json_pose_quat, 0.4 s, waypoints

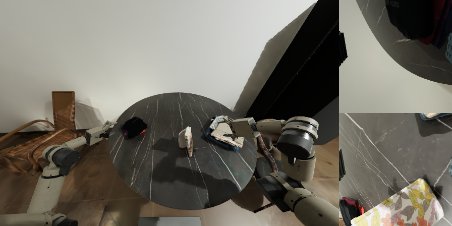R 567 -321 212, 62 29 -73, -63 -37 -69, 75. L 646 391 146, 86 -28 -43, -32 36 -88, 74. Base. Camera 166 -1 650, 79 0 -62, -1 -100 0
{"right": {"position": [0.567, -0.321, 0.212], "rotation": [0.304, -0.801, 0.470, -0.211], "gripper": 0.075}, "left": {"position": [0.646, 0.391, 0.146], "rotation": [0.362, -0.410, 0.739, -0.392], "gripper": 0.074}, "base": [0.000, 0.000, 0.000]}

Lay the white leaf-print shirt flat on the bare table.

{"right": {"rotation": [0.303, -0.801, 0.471, -0.211], "gripper": 0.076}, "left": {"position": [0.645, 0.248, 0.132], "rotation": [0.186, -0.418, 0.719, -0.524], "gripper": 0.075}}
